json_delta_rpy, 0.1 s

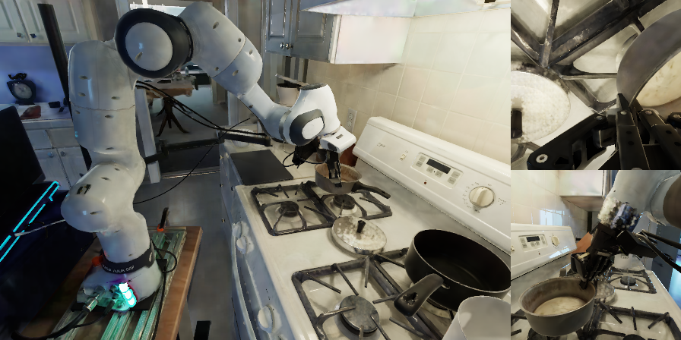R 618 213 105, 38 8 -92, 27 94 19, 5. Camera 322 -502 532, 2 88 -47, 100 -2 1

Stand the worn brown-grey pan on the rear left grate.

{"arm": {"position": {"x": 5.9, "y": 0.6, "z": -3.1}, "grip": 0.00}}
